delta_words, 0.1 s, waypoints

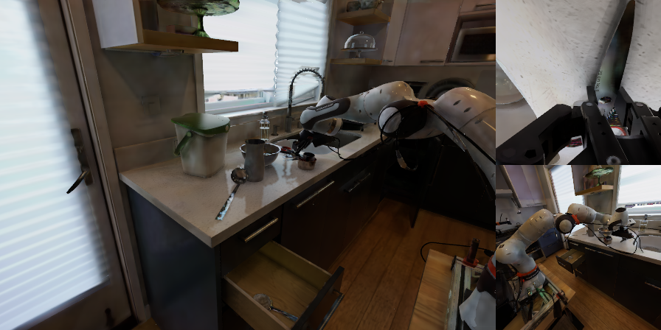R 262 403 1219, -32 86 39, -78 0 -63, 24. Camera 417, 0 36 93, 100 -1 0

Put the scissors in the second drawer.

R right 10 up 40 near 10 cw 1 tipright 1 close 24
